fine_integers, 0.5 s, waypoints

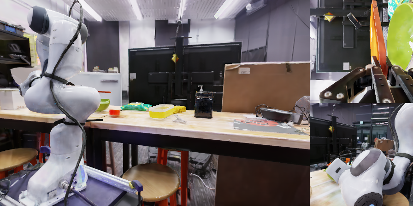R 417 430 165, 98 -21 -4, -4 0 -100, 13. Camera -391 -571 232, 89 44 -13, 44 -90 1
41745,43031,16451,-11403,13878,-13484,1253

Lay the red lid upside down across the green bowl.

41356,44670,15976,-10985,13692,-13688,0
